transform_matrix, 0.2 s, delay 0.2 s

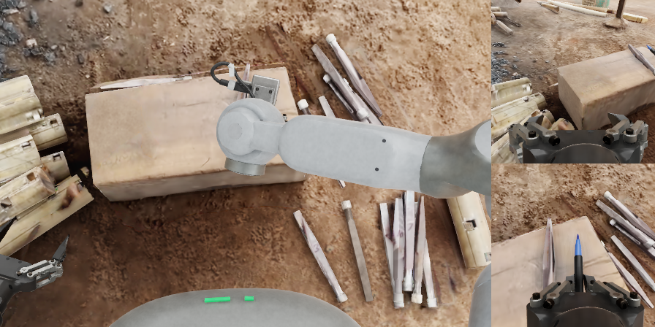R 527 -47 180, 41 -8 -91, -19 -98 0, 13. L 300 328 248, 79 -22 -57, -27 -96 0, 97. Camera 128 -17 1258, 28 0 -96, 1 -100 0
right matrix: 0.890 -0.195 0.413 0.527 -0.176 -0.981 -0.083 -0.047 0.421 0.001 -0.907 0.180; gripper: 0.013
left matrix: 0.549 -0.267 0.792 0.300 -0.152 -0.964 -0.220 0.328 0.822 0.001 -0.570 0.248; gripper: 0.097

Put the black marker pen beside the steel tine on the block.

right matrix: 0.895 -0.161 0.415 0.528 -0.146 -0.987 -0.068 -0.043 0.421 0.001 -0.907 0.169; gripper: 0.000
